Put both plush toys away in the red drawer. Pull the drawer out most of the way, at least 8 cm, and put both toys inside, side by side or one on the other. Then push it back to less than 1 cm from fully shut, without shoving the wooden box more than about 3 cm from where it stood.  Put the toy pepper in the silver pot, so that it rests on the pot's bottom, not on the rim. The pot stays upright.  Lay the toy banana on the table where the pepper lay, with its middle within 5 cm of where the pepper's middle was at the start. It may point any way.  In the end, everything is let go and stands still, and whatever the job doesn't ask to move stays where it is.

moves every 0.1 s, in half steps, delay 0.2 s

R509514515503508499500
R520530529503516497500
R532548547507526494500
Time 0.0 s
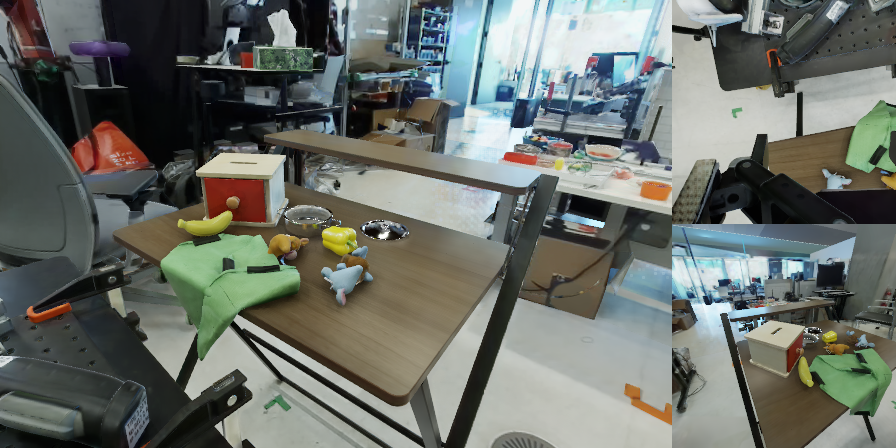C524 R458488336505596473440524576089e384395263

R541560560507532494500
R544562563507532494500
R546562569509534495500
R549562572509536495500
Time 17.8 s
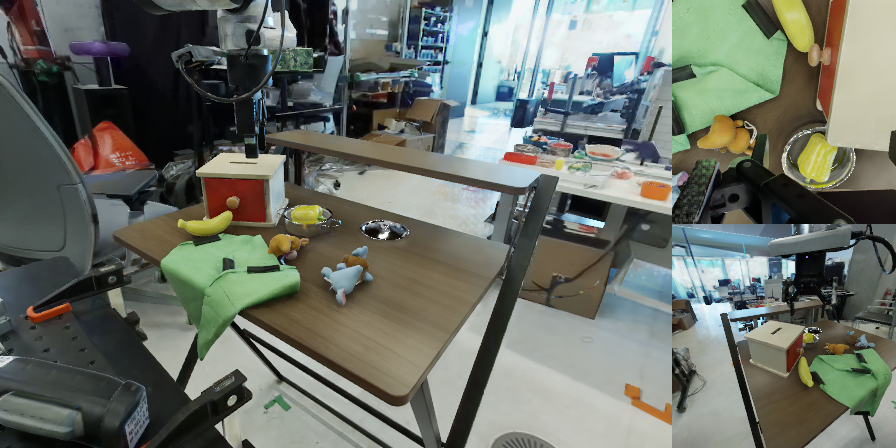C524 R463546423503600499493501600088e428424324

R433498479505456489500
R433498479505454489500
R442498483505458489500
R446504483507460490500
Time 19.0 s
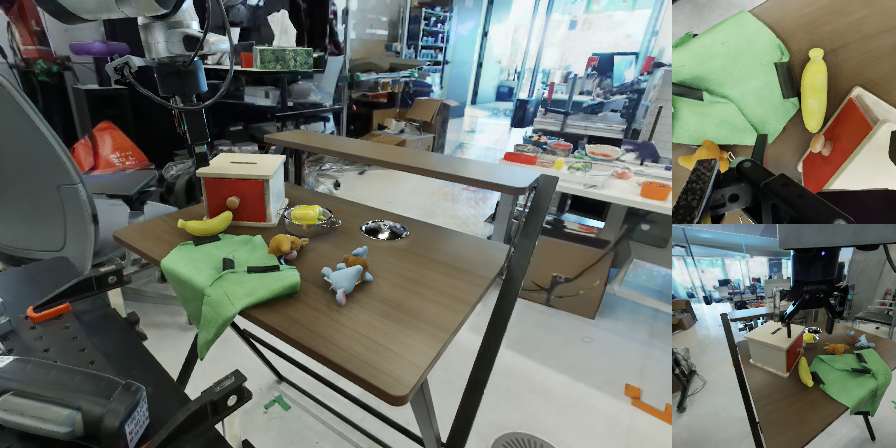C524 R441549417510600500454504589088e420416320

R484506502507482494500
R481506503506480496500
R486504502506482496500
R491500505506486496500
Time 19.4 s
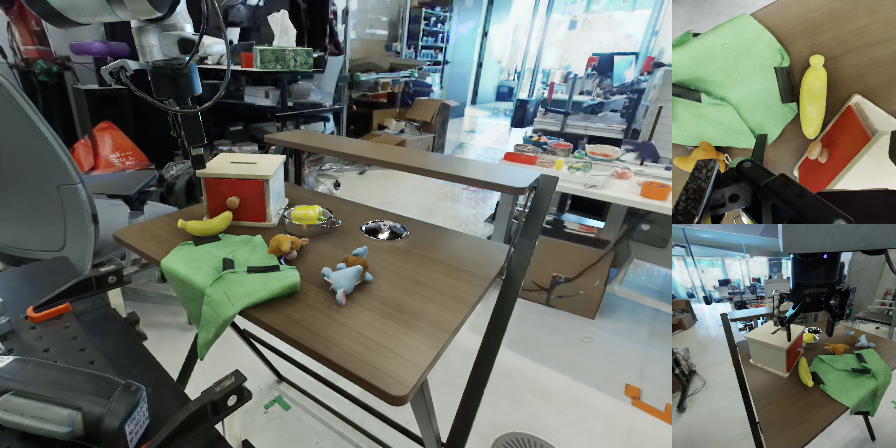C524 R439550416510599500450505587088e420416320

R495498507508488497500
R497496507508490497500
R499496508508490497500
R499496508508490497500
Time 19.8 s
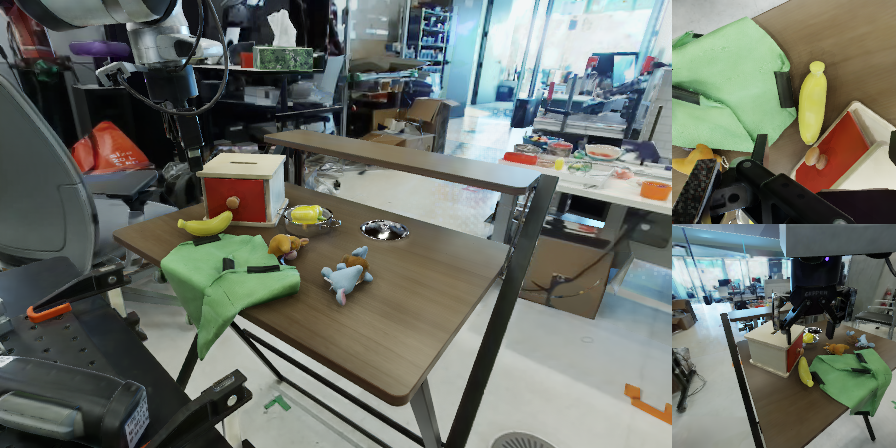C524 R438551416510599501449505586088e419416320

R498498504505492498500
R500498500503494497500
hold
hold
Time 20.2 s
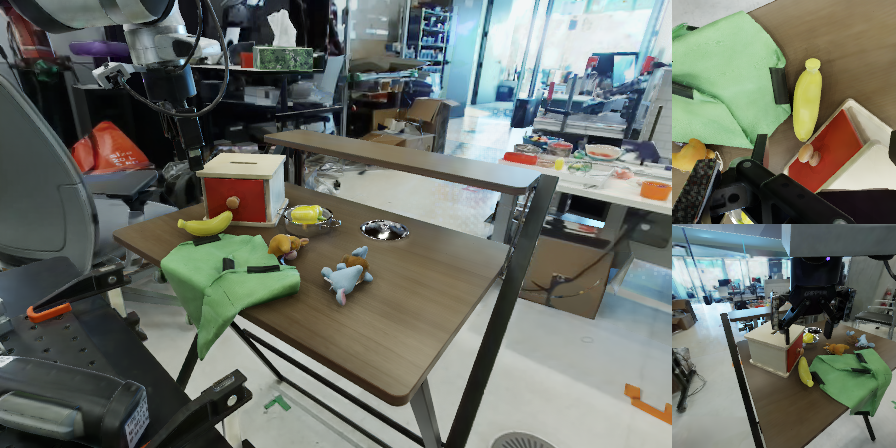C524 R437550417512599504445503584088e419416320

hold
hold
hold
hold
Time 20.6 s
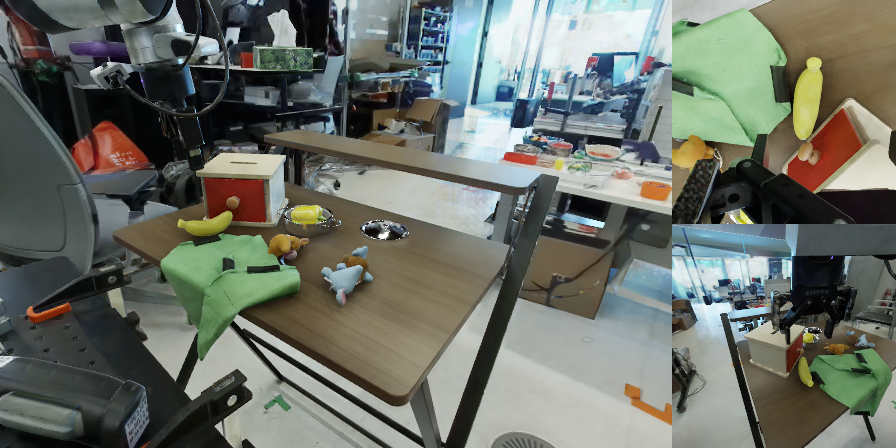C524 R438550417512599504445503583088e419415319

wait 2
R492524499502504496460
R485546494504508491460
R478572490506514485460
R476592489507516484467
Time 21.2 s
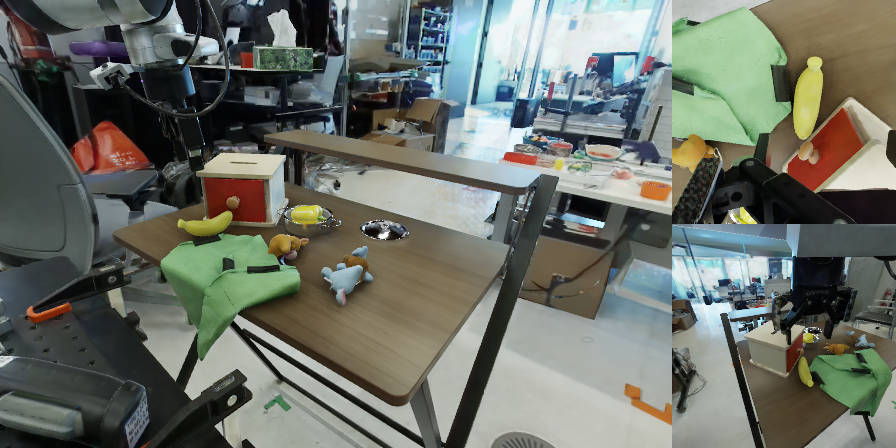C524 R437551416514599505445503583075e418416321

R485598495506514485477
R497592503504512491487
R508578508503510493500
R518564514502508495500
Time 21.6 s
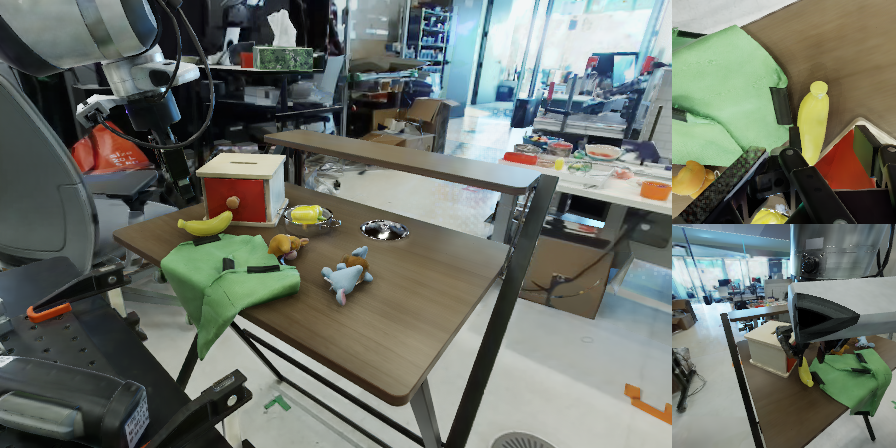C524 R433563413521598507449505586042e416419325

R520552520502506495500
R518544523502504496500
R516538523
R516534523
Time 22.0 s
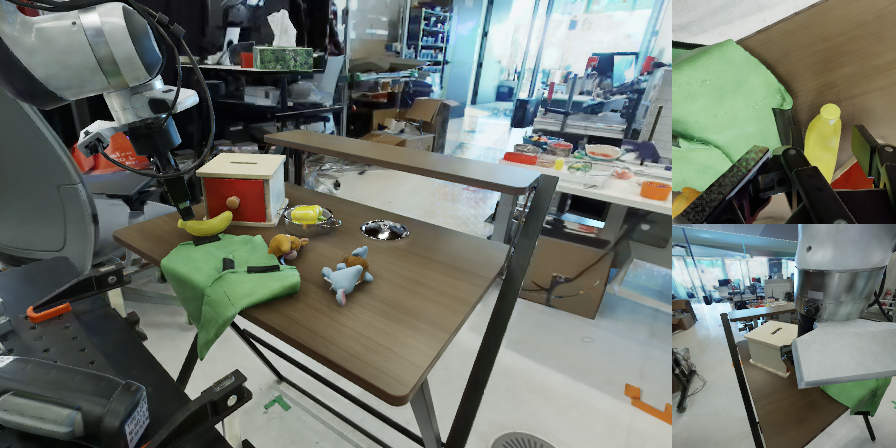C524 R434571413521597507451505587042e416424329

R513528521
R513528521
R513528521502504496500
R513530519502504496500
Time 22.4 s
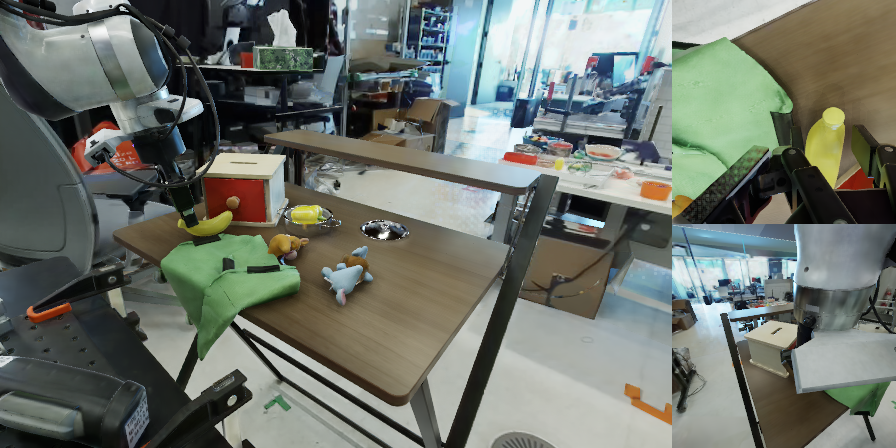C524 R435574413521597507450504587042e416426331

R512528518502504496500
R510522517502504495500
R510518517502504495500
R508514517
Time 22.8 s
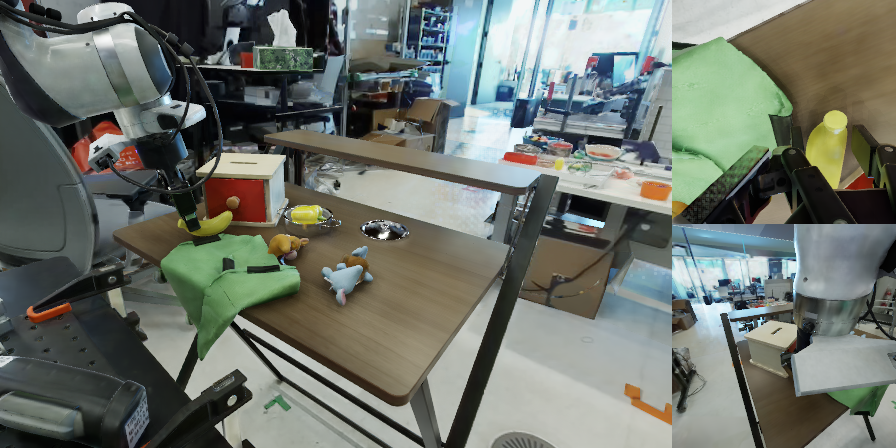C524 R436576413521597507451504587042e417427332

R508512517
R508512517502504496460
R507512514501502498460
R504510511501502498461
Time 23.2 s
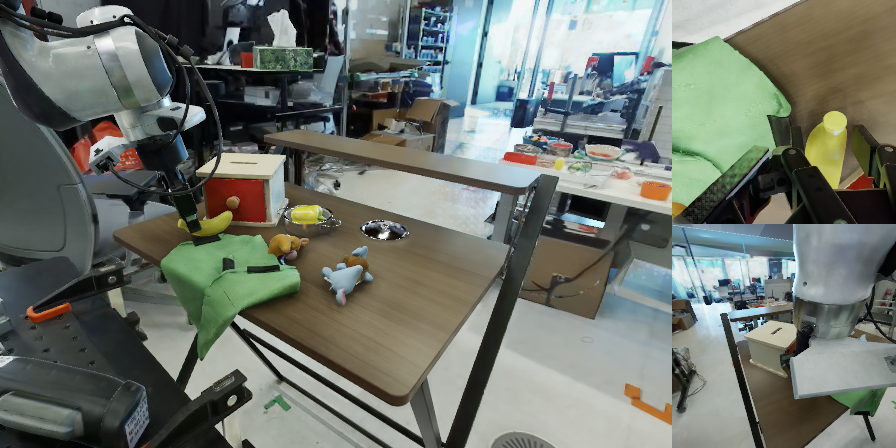C524 R436576414522597508452504587039e416428333

R504506506500500500472
R502506501498500499476
R502506496498500499477
R500506496498500499477
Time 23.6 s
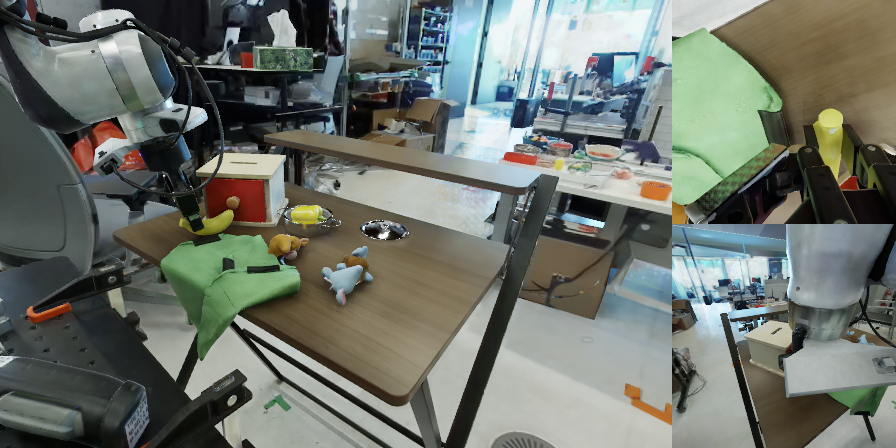C524 R437577416523597508452504588023e416429334

R501506494
R501506494
R501506494
R501506494
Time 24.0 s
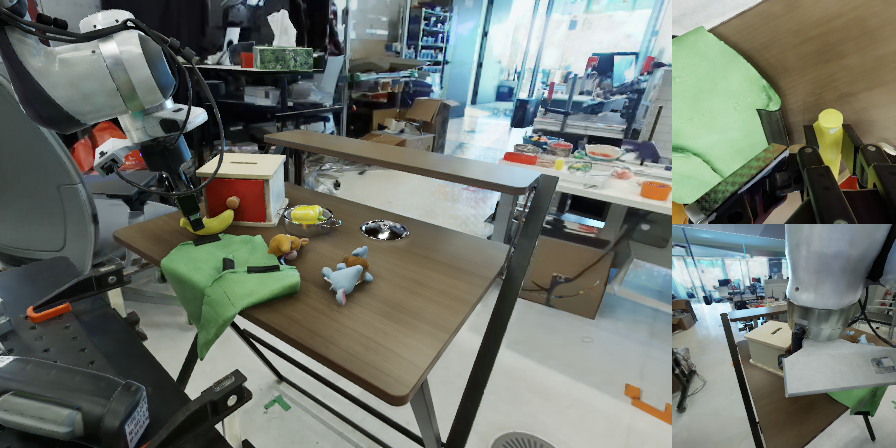C524 R437577416523597508452504588023e415429334

R501506494
R501506494
R501506494
R501506494
R501506494
R501506494
R501506494
R501506494
R483502484
R467498475
R454482465
R444468453
R460430447
R486392448498498504490
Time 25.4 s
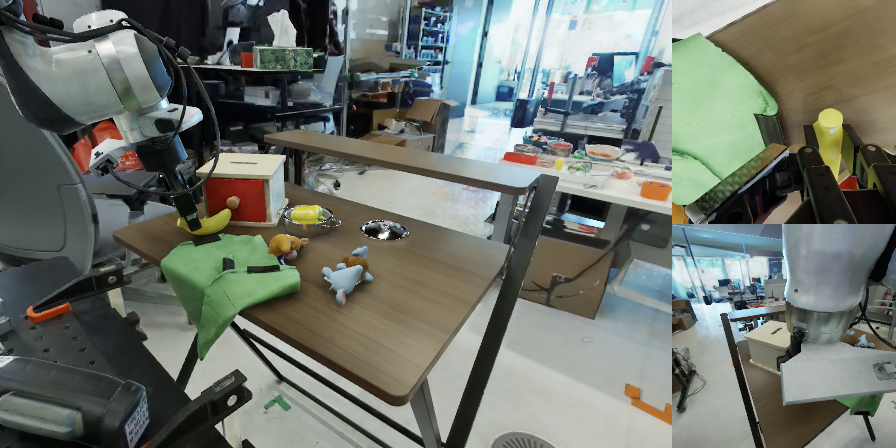C524 R434577416524597508452504588023e414428333

R529392454499494502490
R562406453497490503490
R579434450495486502490
R585462452494484504490
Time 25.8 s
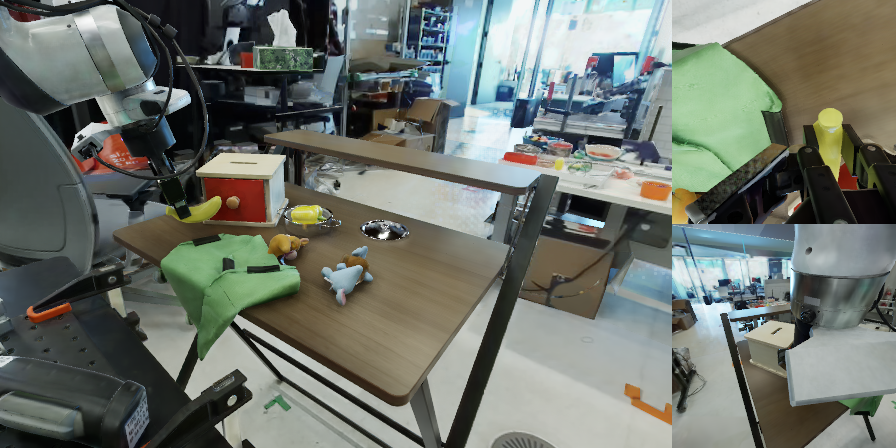C524 R435567413524596511450503587023e414422329

R582476458494482504490
R578484467497480507490
R575486474499480508490
R576488481499480506490
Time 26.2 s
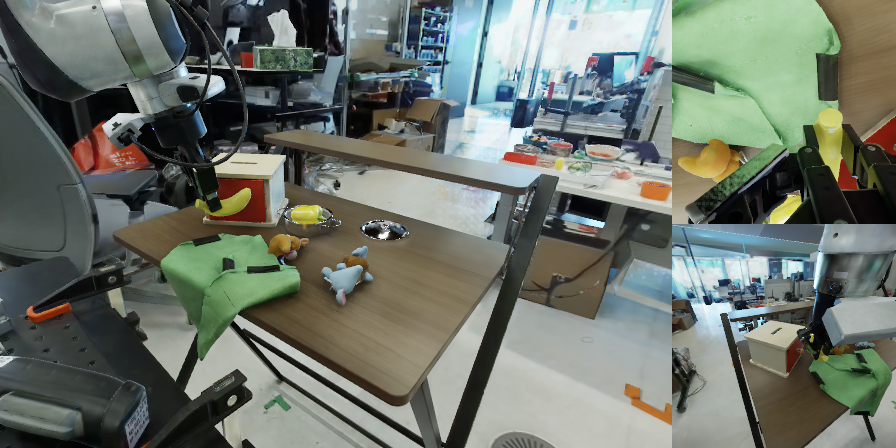C524 R451564408525596510444506583023e420420324

R576492486499480506490
R578494491501480507490
R580494496501480507490
R583496500502480505490
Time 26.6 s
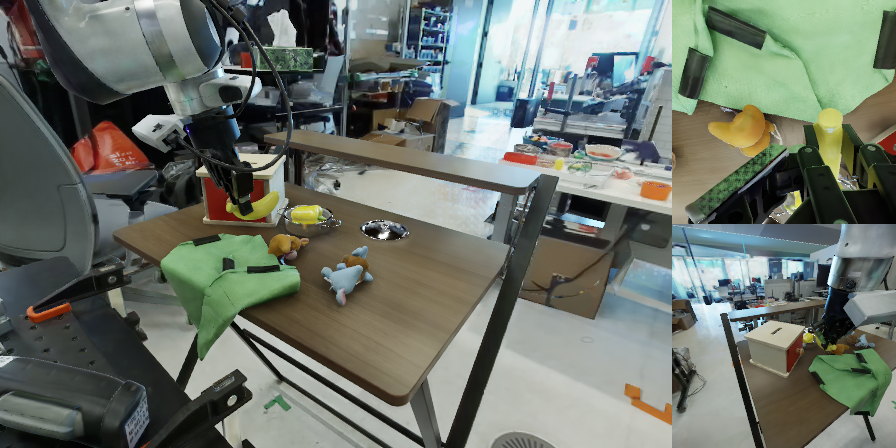C524 R465564405523597511437507577023e427421321

R587496501502478505490
R586496503502478505490
R586496503504480506490
R586496503505480504490
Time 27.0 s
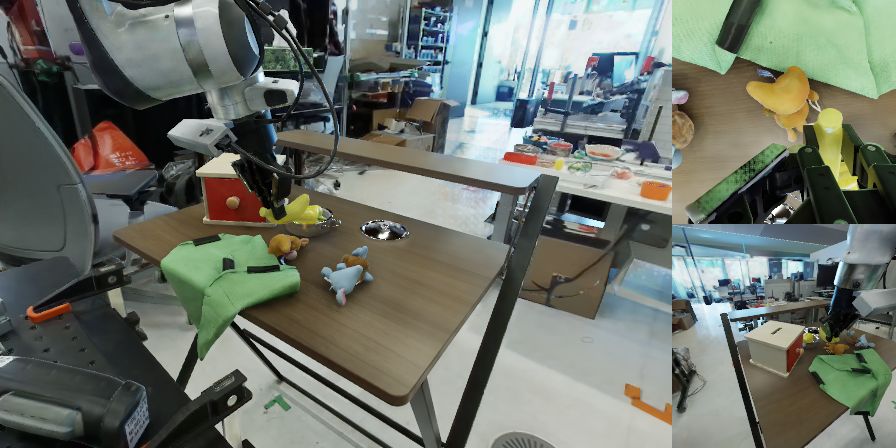C524 R480565403522597512430507571023e435424318

R589496502503480503490
R586494503503480503490
R558492508502484505490
R544508509502486505490
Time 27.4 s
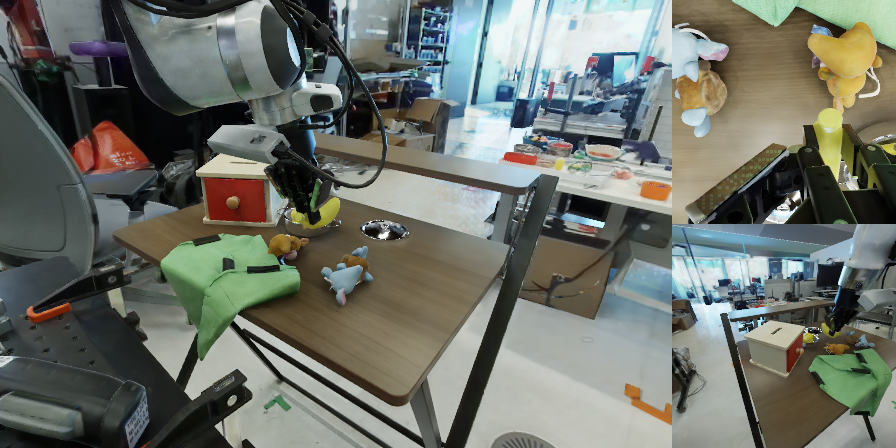C524 R494566401521597514424507565023e443428315

R534518508502488505490
R530526507500490504490
R520516509502492505490
R513514510502494505490
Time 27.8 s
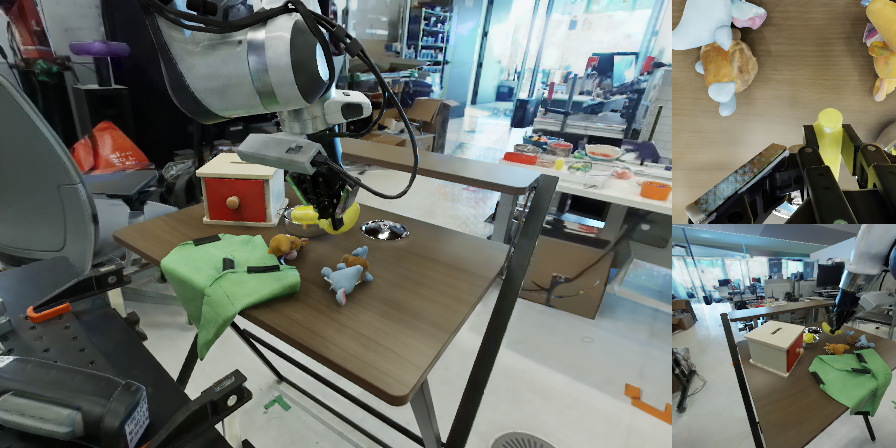C524 R501570401520597515421506561023e448432314

R504512511503496503490
R500510511
R500508511
R500504509
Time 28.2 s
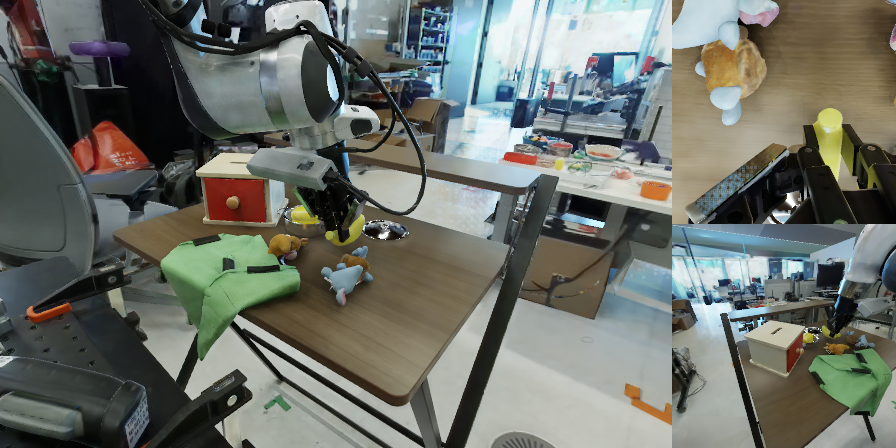C524 R503574401519597515421506560023e450436315

R502502510
R503502508
R505502509
R504502506
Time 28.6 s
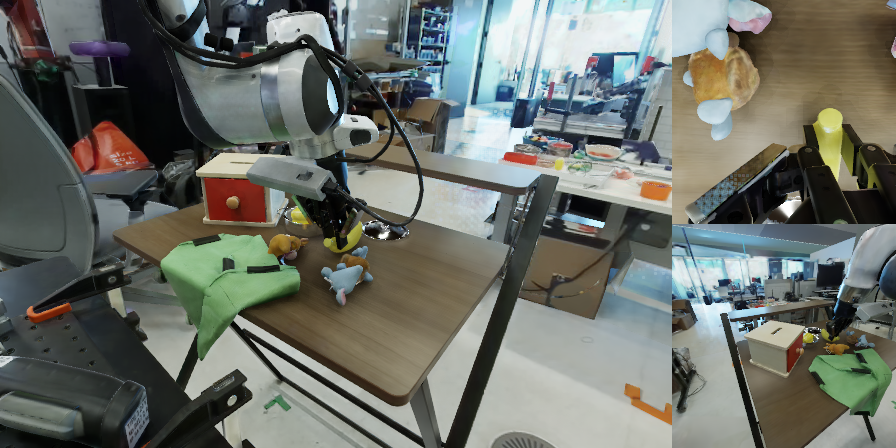C524 R503577401518597516421505561023e451438316

R502502505
hold
hold
hold
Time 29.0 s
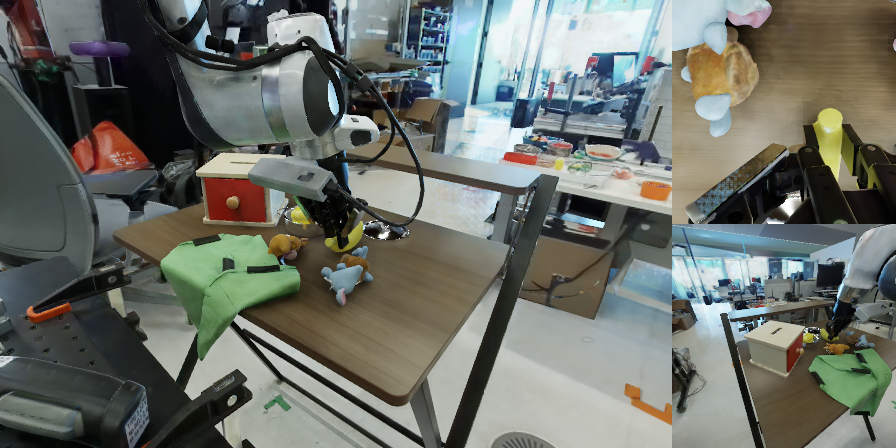C524 R503577402518597516420505560023e451438316

R499502502502496501519
R499502502502496501519
R499502502502496501519
R501498503502496501511
R505490504
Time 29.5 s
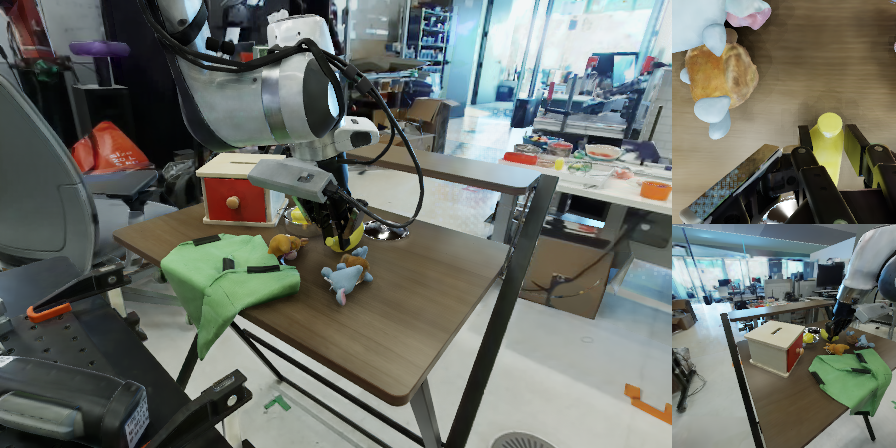C524 R502578401518597516420505560040e451439316

R505486504
R503488503
R498490499
R496492498
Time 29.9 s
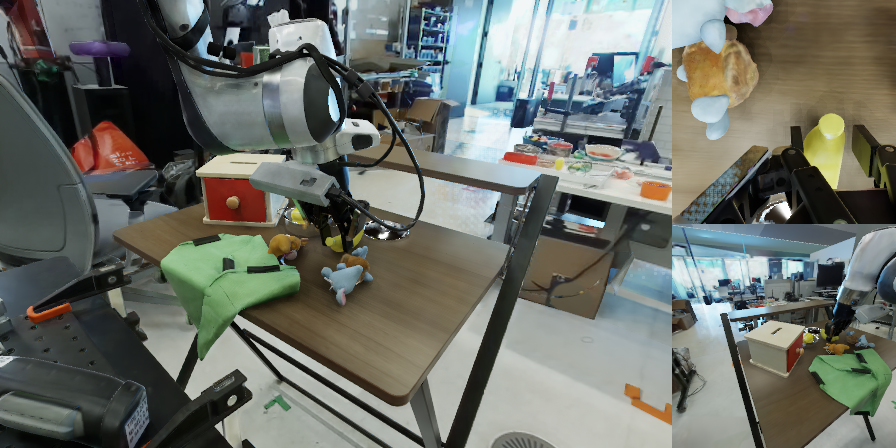C524 R503578402518597517419504559042e452439316

R495494498
R495494498
R495494498
R491472491
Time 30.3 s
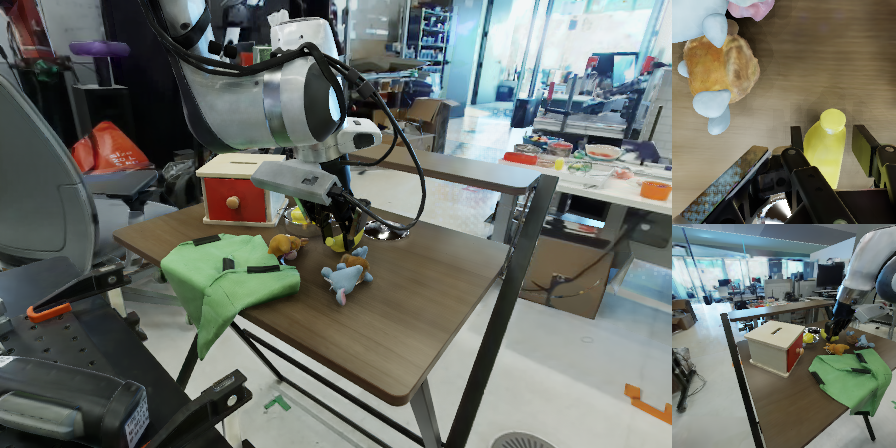C524 R504578402518597517419504559042e451439316

R486452487
R463422486499494502540
R441400485499490502540
R421414491498482504540
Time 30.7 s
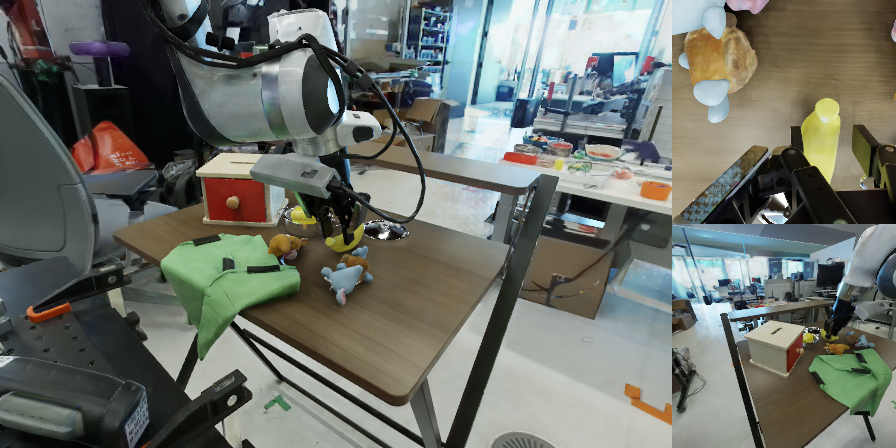C524 R503573404518596519419504558045e450435315

R408436494497478503534
R402460500497474503524
R428480494497480503515
R432484501499480502505
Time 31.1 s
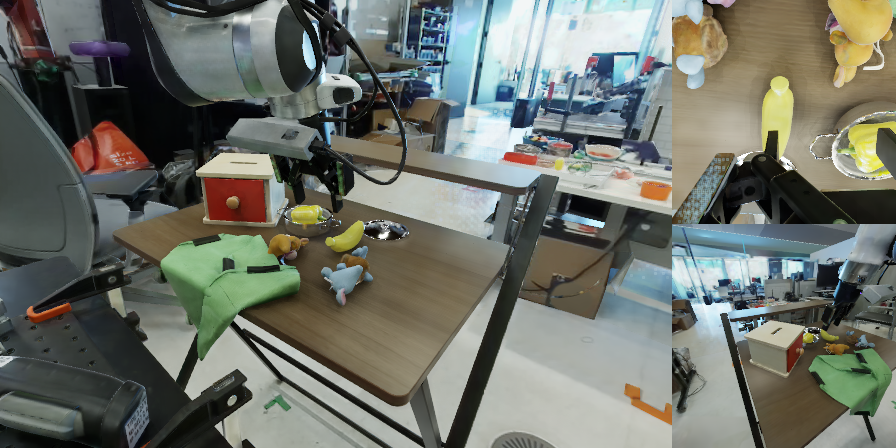C524 R491561407515596523413502550083e446427311

R432484505499478502500
R424480514502474501500
R441482511502480501500
R439478515504480500500
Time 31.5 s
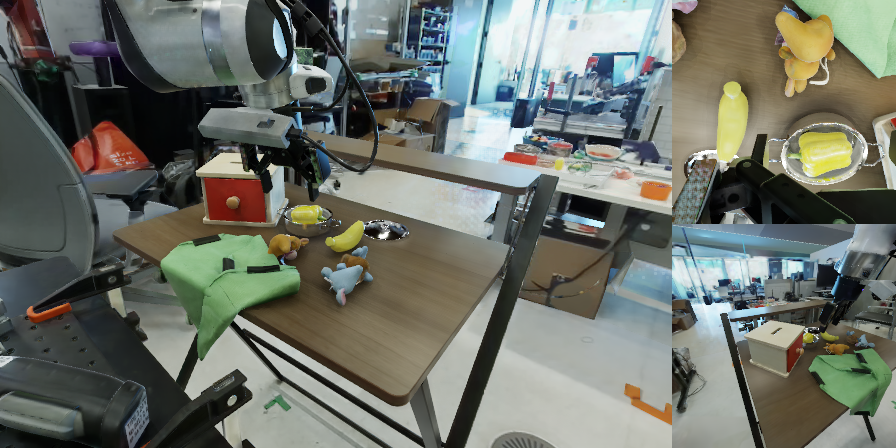C524 R479559409511596524408501539088e443424311

R436478516507478499500
R425474521507474499500
R443480514505480498500
R446480513505482498500
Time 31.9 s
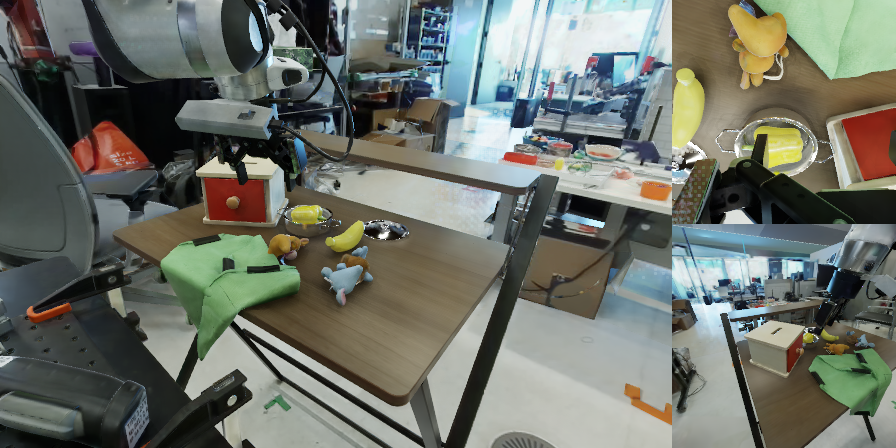C524 R469556413508596527404500528088e441422311

R453480512505482498500
R455482513506482496500
R458484512506484496500
R467484510506486496500
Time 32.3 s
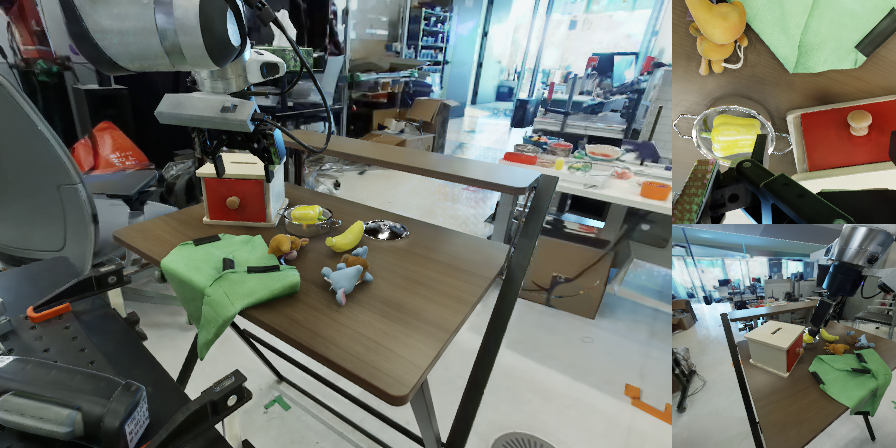C524 R460554416505595530402499519088e440421311

R478488506503490497500
R485488504503492497500
R487490505503492497500
R487490505503492497500
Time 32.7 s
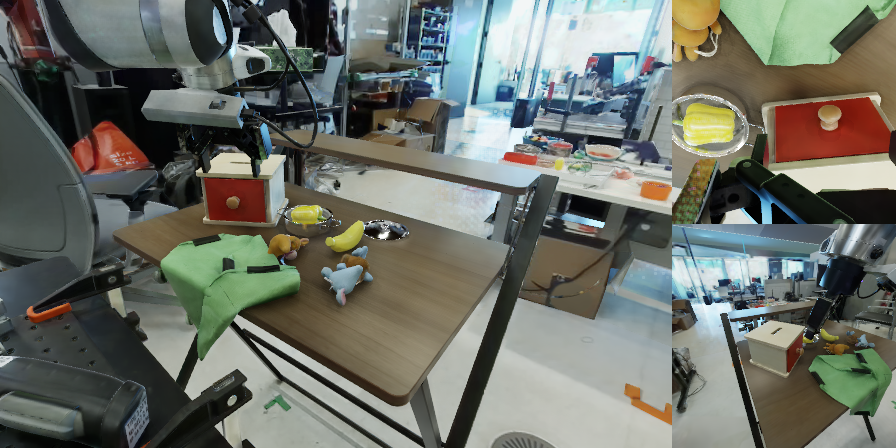C524 R455553417503595532401498514088e439420311

R487490505503492497500
R487490505503492497500
R488490503504494495500
R495490502503496497500
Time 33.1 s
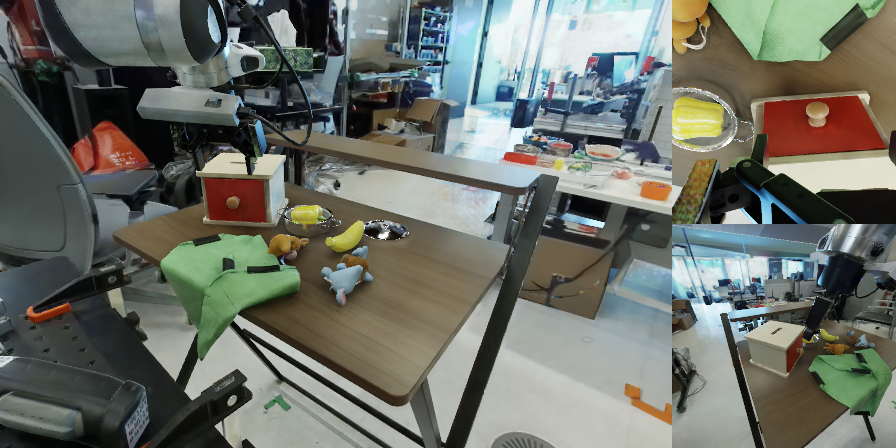C524 R452552418502595533401498511088e438420311

R498492499
R503492499
R503492499
R504494500
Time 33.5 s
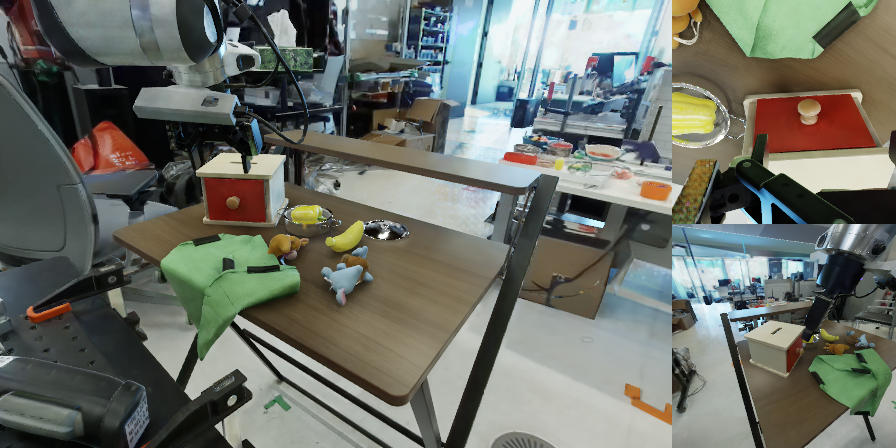C524 R451552419502594533400499509088e438419311

R504494500
R503494499
R503496497
hold
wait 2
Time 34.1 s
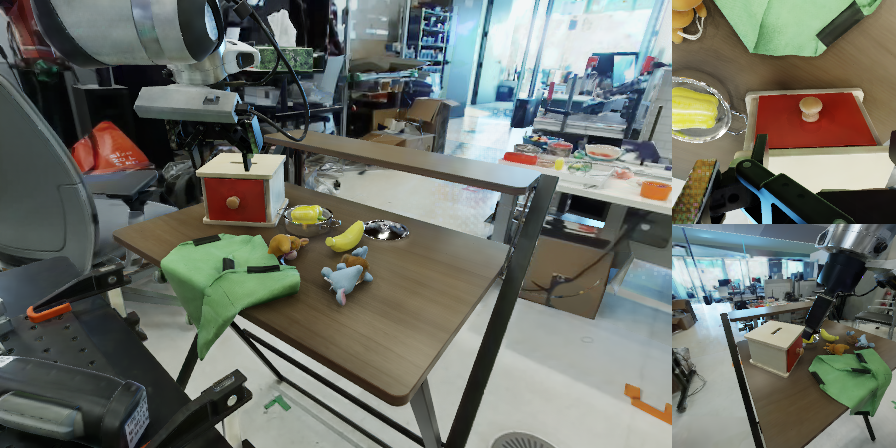C524 R451551419503594534400500508088e438419310

hold
hold
hold
hold
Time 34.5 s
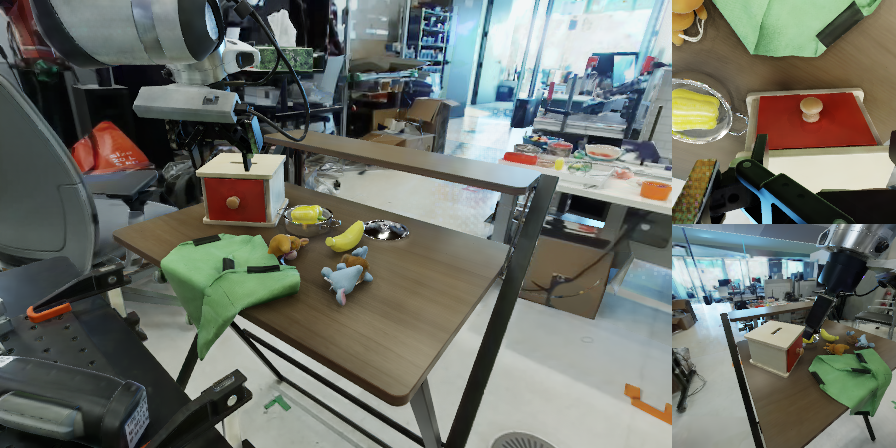C524 R451551418503594534400499509088e438419310

hold
R502520505503498499465
R505540509507498499465
R507560514507498499468
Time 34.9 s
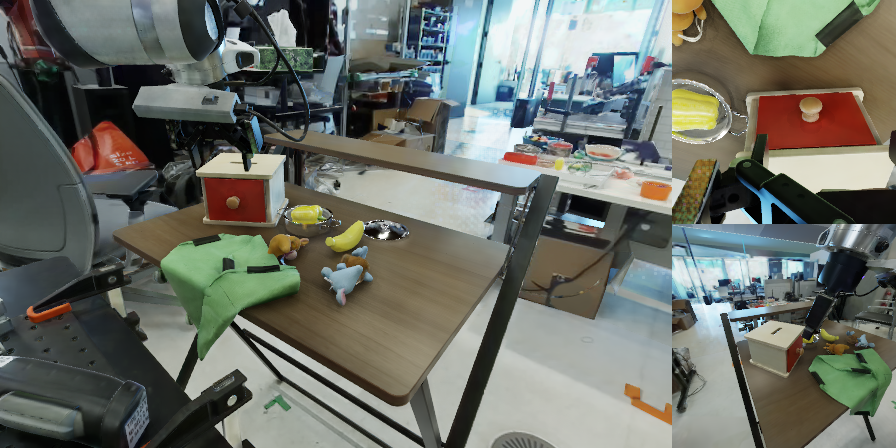C524 R451551419503594534400500509086e438420311

R507574518507498499479
R505574524506498501489
R505562528
R508552532
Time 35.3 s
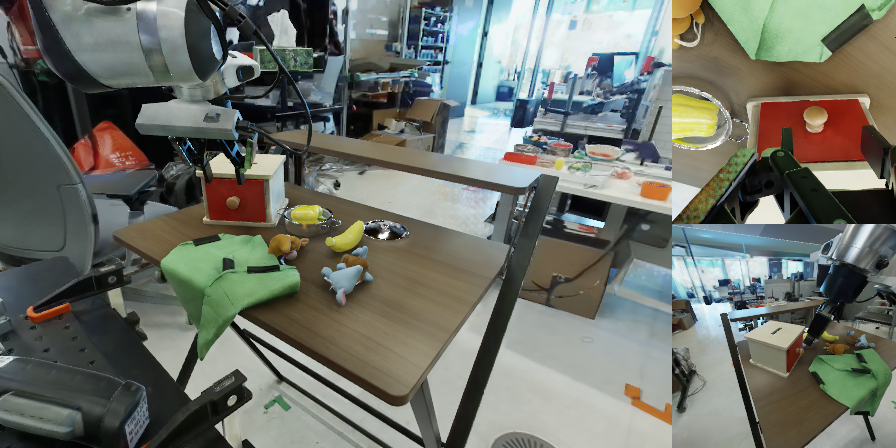C524 R451558418503593538400500508053e439422313

R510544533
R510540533
R510538531
R510534526
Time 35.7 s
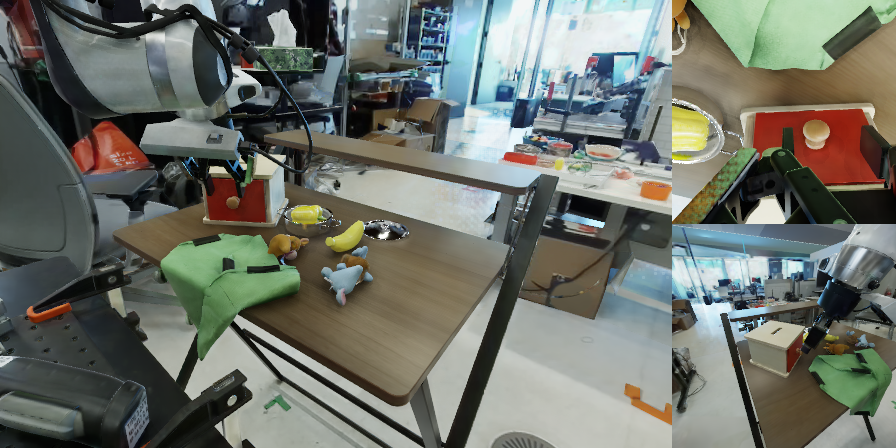C524 R451562420502592539400499508053e440426317

R508534526
R509536524
R509536524
R508532521
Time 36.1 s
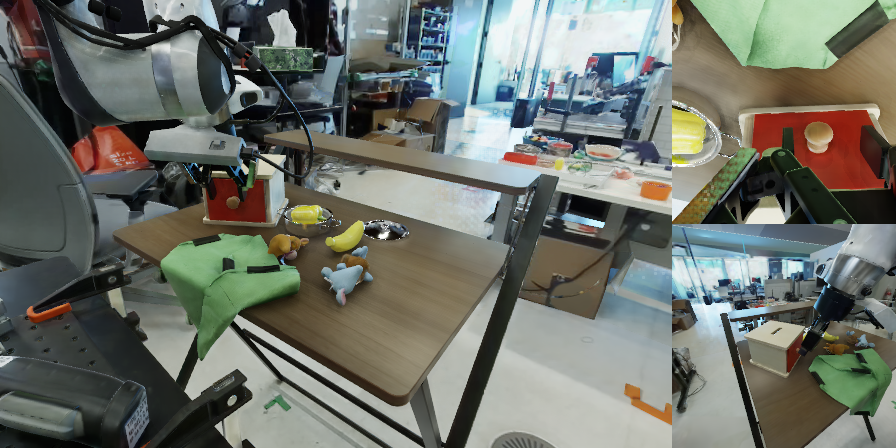C524 R451565421502592539400499508053e440428319

R507528518
R508522517
R508520517
R508518517499500497460
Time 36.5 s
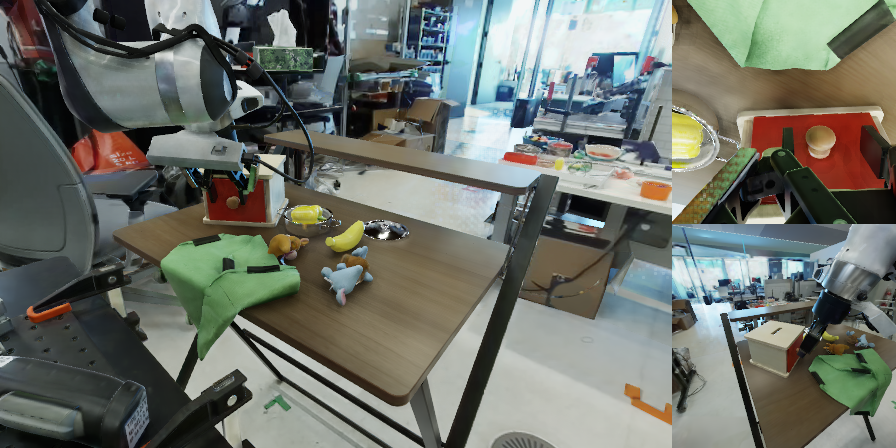C524 R451566422502592539400499508053e440430320

R507520514499500497460
R505518513501500498460
R502514510500498500460
R502508505500500500470
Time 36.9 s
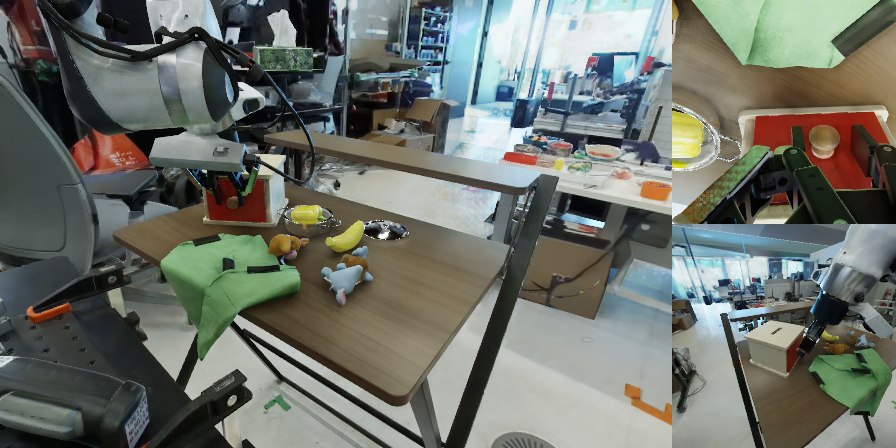C524 R452568423503592539400500508030e440431321

R502504501500500500477
R502504496500500500477
R502504496498500499477
R502504496
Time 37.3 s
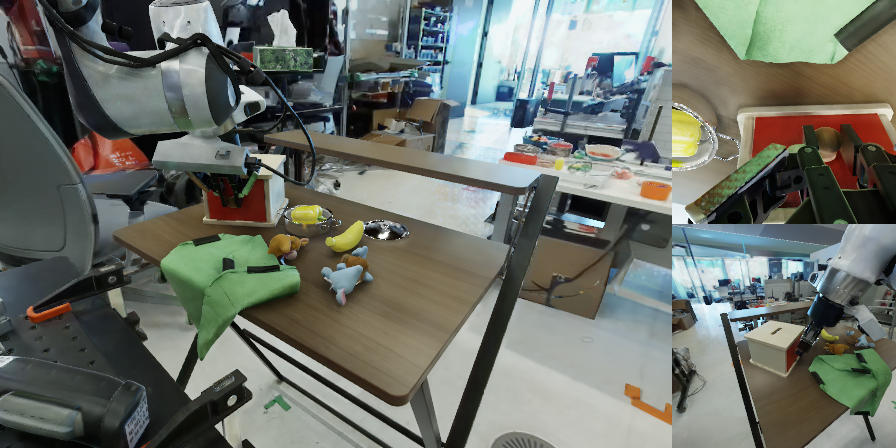C524 R452568425503592539400500508024e440432322

R502504496
R502504496
R502504496
R502504496
R502504496
R502504496
R502504496
R502504496
R502504496
R502504496
R502504496
R501498492493500501490
R501492487487500501490
R500484480479500502490
R500478471475500502490
R498474455477498503490
R498472440479498502490
R495472428486498502490
